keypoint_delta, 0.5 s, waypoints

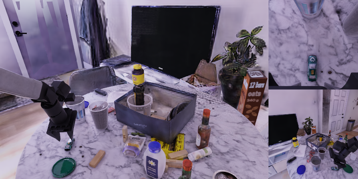R -314 501 569, 0 92 38, 100 0 1, 50. Camera 563, -3 46 89, 100 6 0

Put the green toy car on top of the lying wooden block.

R497546525499503497508502495
